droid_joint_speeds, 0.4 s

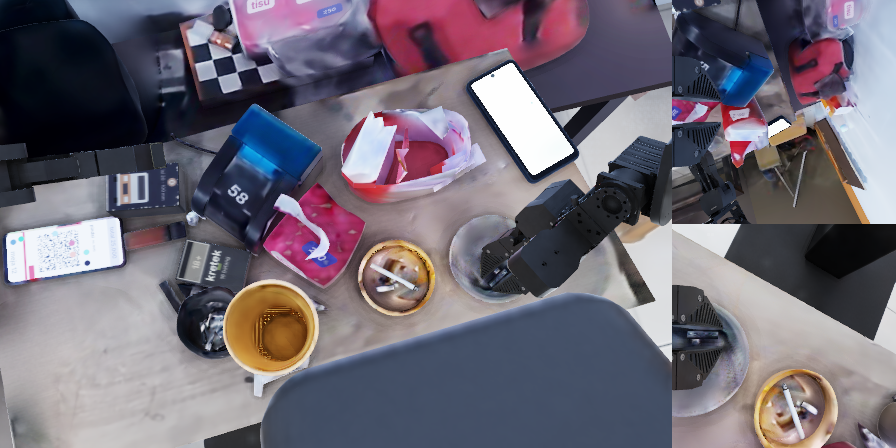R joints 20 -78 22 -138 8 21 60, 194 -202 31, -15 32 -94, 91 41 0, 17. L joints -57 73 -65 -100 107 53 -28, 403 156 201, 6 -87 -48, -39 -46 79, 20. Camera 126 32 862, 22 -7 -97, -28 -96 0

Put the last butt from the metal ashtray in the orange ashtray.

[-0.01, 0.03, 0.03, 0.03, 0.04, -0.01, 0.00, 0.97, 0.00, 0.00, 0.00, 0.00, 0.00, 0.00, 0.00, 0.81]
